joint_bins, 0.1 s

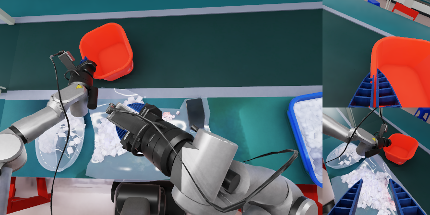R joints -46 -60 5 -135 96 -78 103, 367 -60 380, 43 66 -62, 84 -55 0, 55. L joints -80 33 -103 -51 19 43 -38, 684 222 118, 86 21 -47, 37 -89 26, 3. Camera 292 -199 867, 20 8 -98, 0 -100 -8

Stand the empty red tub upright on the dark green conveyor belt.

128 128 128 128 128 128 128 139 128 125 126 129 129 132 129 0
